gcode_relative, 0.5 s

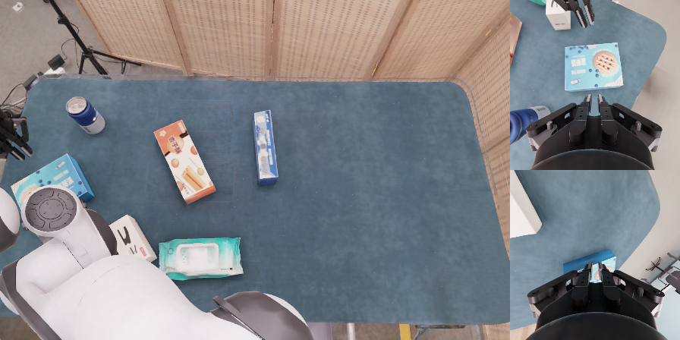R 367 489 99, 9 52 -85, -56 73 39, 14. L 517 636 101, -31 -24 -92, -62 79 0, 14. Camera 262 -13 864, 35 5 -94, 13 -99 0

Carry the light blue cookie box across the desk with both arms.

T1 G91 G1 X4.3 Y5.9 Z-48.3 A-0.2 B0.0 C0.6 S14.1
T2 G91 G1 X0.1 Y1.2 Z-48.2 A0.0 B0.0 C0.0 S14.5
